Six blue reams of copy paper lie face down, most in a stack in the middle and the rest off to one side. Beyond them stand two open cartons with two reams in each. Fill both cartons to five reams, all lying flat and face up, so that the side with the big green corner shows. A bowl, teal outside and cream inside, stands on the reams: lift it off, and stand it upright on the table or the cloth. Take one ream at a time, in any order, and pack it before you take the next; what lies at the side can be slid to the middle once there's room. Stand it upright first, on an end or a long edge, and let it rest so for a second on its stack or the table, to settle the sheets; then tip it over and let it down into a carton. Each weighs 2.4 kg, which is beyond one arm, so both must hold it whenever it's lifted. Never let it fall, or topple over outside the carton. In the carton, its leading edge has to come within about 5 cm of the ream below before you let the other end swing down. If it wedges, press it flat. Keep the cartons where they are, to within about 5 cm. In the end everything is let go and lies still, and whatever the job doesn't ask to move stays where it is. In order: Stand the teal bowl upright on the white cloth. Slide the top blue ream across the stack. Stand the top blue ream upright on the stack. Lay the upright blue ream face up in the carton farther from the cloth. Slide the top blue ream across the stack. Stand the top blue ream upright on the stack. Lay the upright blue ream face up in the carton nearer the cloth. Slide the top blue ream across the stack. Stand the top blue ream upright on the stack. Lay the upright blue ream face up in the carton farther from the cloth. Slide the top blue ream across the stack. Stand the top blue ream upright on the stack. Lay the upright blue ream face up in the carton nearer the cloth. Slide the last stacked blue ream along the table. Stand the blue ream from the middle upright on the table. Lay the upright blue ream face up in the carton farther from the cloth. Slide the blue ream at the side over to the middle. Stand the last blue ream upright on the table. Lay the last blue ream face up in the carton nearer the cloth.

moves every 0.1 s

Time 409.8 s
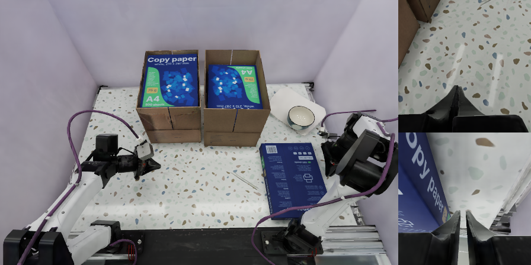C557 R623702332490599487600510500011 L462679333586543528531500405000

R498499497
R498499498
R498499499
hold
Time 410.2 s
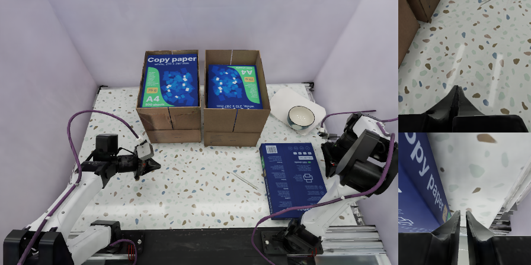C557 R623702331490598485599510500011 L462679333586543528531500405000

hold
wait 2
R493502500497500500500
R486504499493500499500
R480504498493501501500
